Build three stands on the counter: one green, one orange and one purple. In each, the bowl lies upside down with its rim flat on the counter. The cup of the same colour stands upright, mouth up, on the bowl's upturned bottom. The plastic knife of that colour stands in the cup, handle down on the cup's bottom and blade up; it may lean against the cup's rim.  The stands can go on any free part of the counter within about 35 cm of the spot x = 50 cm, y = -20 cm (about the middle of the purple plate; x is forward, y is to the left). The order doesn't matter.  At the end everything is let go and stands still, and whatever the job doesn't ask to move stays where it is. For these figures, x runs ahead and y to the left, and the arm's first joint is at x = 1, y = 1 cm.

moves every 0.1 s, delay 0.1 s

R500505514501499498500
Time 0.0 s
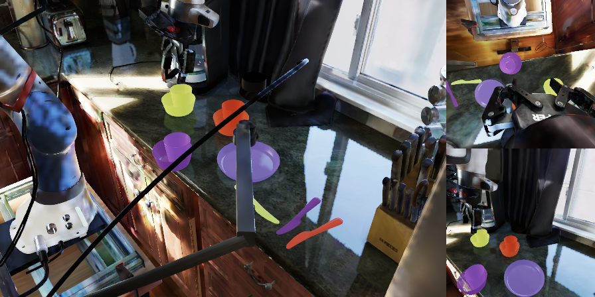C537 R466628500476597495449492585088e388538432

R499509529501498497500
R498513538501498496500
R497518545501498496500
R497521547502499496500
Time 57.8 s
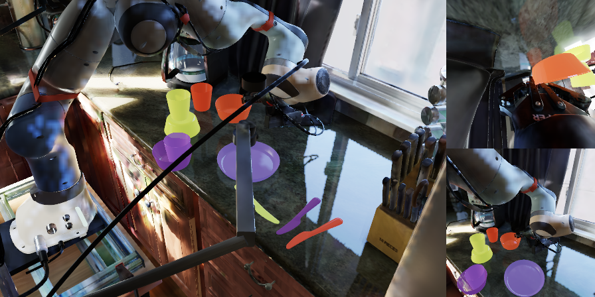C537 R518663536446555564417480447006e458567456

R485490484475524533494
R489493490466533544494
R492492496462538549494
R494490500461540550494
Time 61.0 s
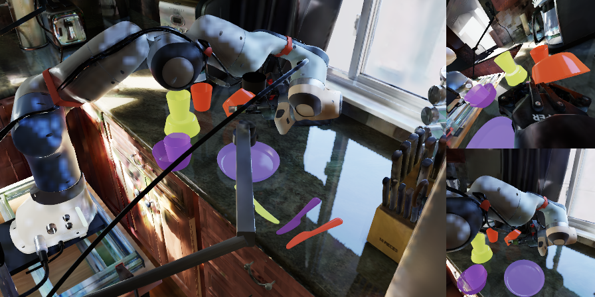C537 R507668525412527538547545576006e471595464

R503493492499496503495
R502492492499497503495
R503494494500498502495
R503496497
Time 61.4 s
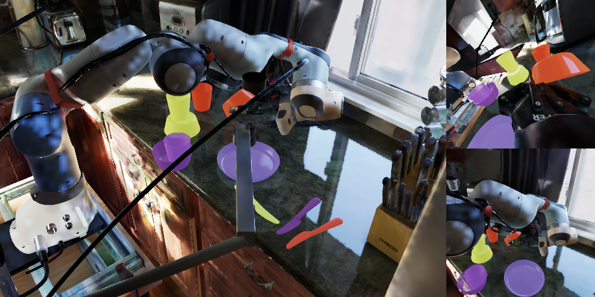C537 R507667524410526536544547577006e472598464

R503497499
R501498501
R500498501
hold
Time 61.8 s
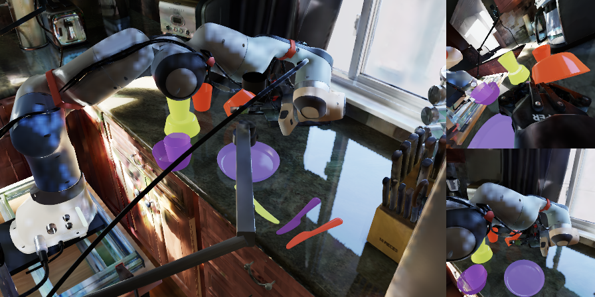C537 R508666523410525535543546577006e473600463

hold
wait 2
R499509500497500502495
R499517500495501504495
R499516500496501504495
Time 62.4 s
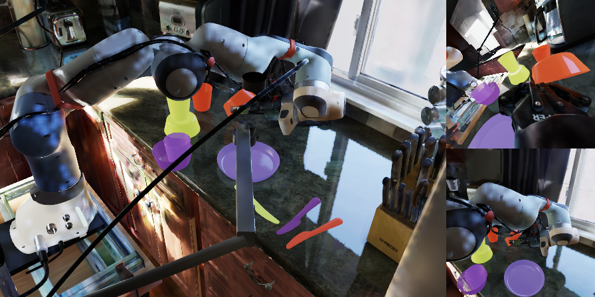C537 R508667523410525535543548577006e473600463

R499513501497501503495
R501507501499500502515
R502502502499500500515
R503502502500501500514
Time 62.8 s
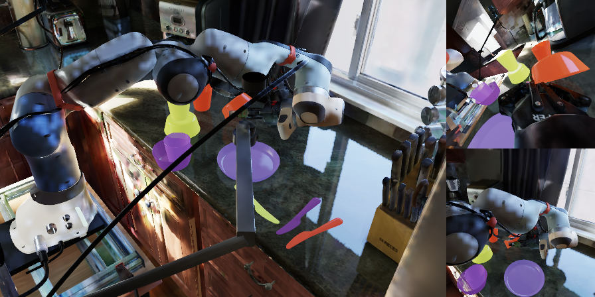C537 R507670523409523535542551575008e473603463

R502502502500501500512
R501502502
R501501502
R501500502
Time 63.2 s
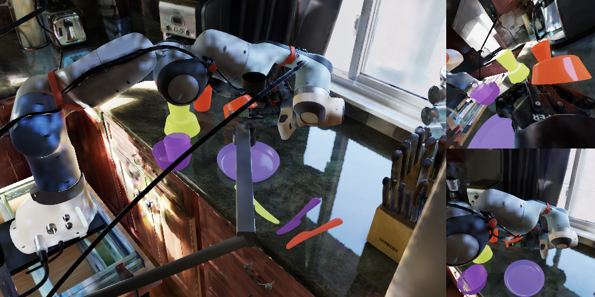C537 R507670523409524535542551575021e473603463

R501500502
R501499502
R501499502
hold
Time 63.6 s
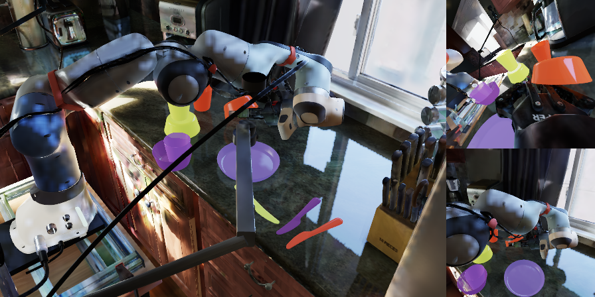C537 R507670523409524535542551575021e473604463

hold
R501506500504499496500
R501511499508497492500
R502516499511496488500
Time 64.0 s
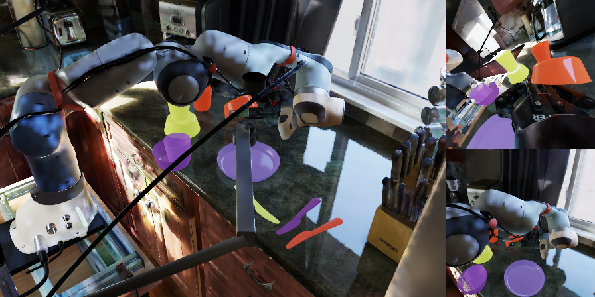C537 R508671523410524535543550575021e473604463

R501520498513494486500
R498522496513493484500
R497522494513492484500
R496518493512491484500
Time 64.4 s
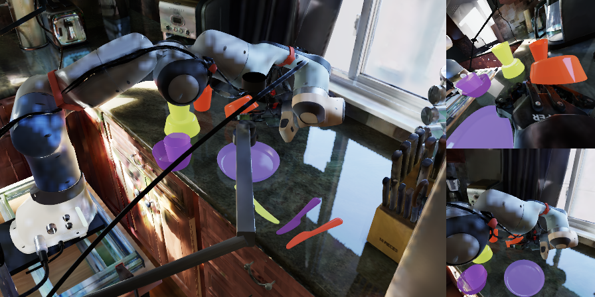C537 R510676524412530536545535582021e473603464

R496512492512491484500
R496508492512491484500
R495506491512490484500
R495506491512490484500
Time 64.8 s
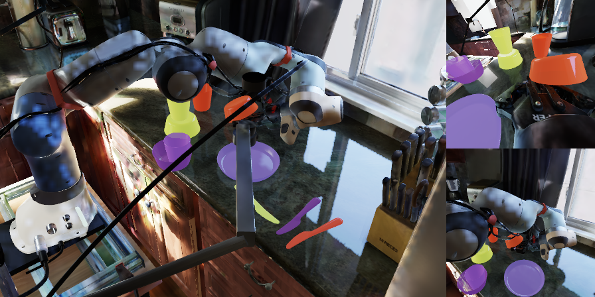C537 R511681525415538535543515589021e472601465

R494507490512489484500
R496506489508491488500
R498504488504494492500
R504502487502496495500
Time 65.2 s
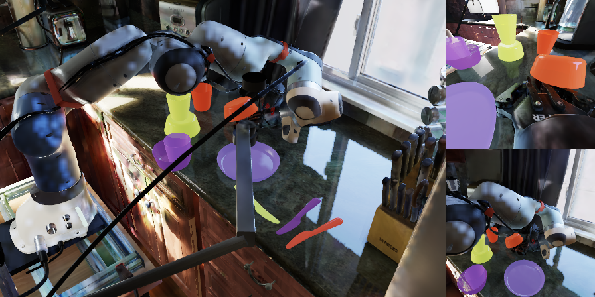C537 R512683524417544534539503592021e471598465

R510501485501496497500
R519499482500496494500
R526497480498496492500
R524483481496496487500
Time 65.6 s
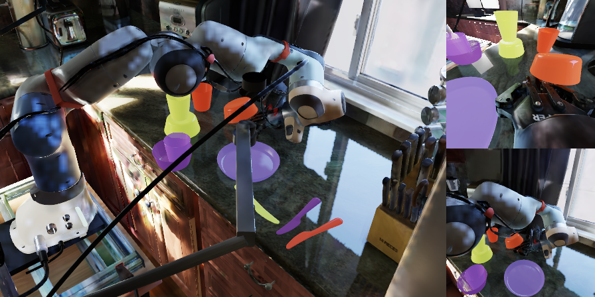C537 R516683522419547534539501592021e472598465

R520469483493496483500
R509459491497492479513
R499451497500489477513
R484452504503485476523
